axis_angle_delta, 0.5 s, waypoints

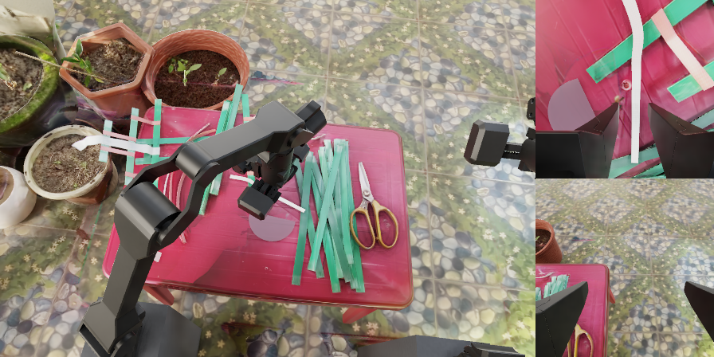R 351 -306 273, 73 2 -68, 0 -100 -2, 86. L 323 62 29, -3 1 -100, 90 -43 -3, 26. Camera -23 53 794, 44 3 -90, 11 -99 2

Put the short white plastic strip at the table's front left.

right rotation: 0.10 -0.99 -0.07 0.1
left position: 0.2 -0.1 -1.8; rotation: -0.93 -0.16 0.33 0.4; gripper: 2.7
